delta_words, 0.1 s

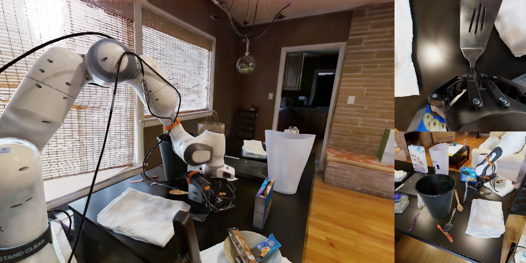R 70 489 724, -1 100 0, -54 0 84, 10. Camera 534, 1 20 98, 100 -3 0

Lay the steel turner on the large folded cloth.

R left 7 up 17 near 1 cw 1 close 10
